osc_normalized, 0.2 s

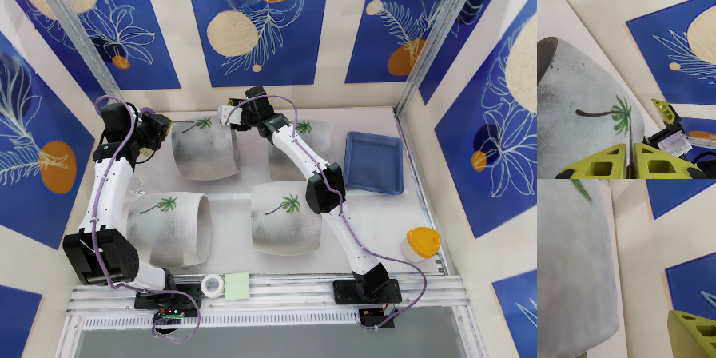R 577 116 206, 58 70 -42, 68 -13 73, 48. L 448 283 308, 81 -35 -48, 31 -44 84, 3. Camera -153 -22 988, 50 1 -86, -2 -100 -2

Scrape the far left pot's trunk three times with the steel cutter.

[0.004, 0.005, 0.027, 0.017, -0.036, 0.002, -0.01, 0.001, -0.006, -0.003, -0.007, 0.009, -0.006, 1.00]
